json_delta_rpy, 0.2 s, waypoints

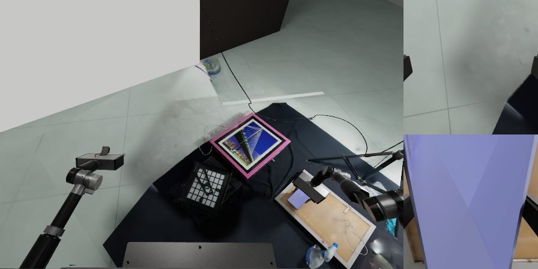R 549 -563 75, -1 0 -100, -78 -63 1, 71. L 633 409 359, 72 1 -70, -2 -100 -3, 82. Base. Camera 147 0 1131, 62 0 -78, 0 -100 1

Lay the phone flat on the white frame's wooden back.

{"right": {"position": {"x": 2.7, "y": 0.8, "z": -3.5}, "rotation": {"roll": 0.0, "pitch": -0.4, "yaw": 0.1}, "grip": 0.70}, "left": {"position": {"x": -0.1, "y": 0.0, "z": 1.1}, "rotation": {"roll": 0.0, "pitch": 0.1, "yaw": 0.1}}}
